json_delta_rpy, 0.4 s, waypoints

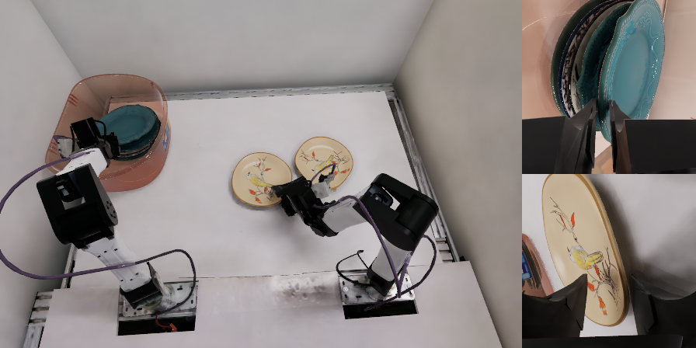R 302 -57 30, 78 21 -59, -48 -40 -78, 43. L 473 473 103, 63 35 -69, 74 0 68, 10. Camera -133 32 940, 49 -3 -87, -6 -100 0

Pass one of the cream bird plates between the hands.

{"right": {"position": {"x": -1.8, "y": -0.9, "z": -2.9}, "rotation": {"roll": -0.8, "pitch": 0.5, "yaw": 0.2}}, "left": {"position": {"x": -19.2, "y": -5.8, "z": -26.5}, "rotation": {"roll": -0.9, "pitch": 6.2, "yaw": 0.1}, "grip": 0.09}}
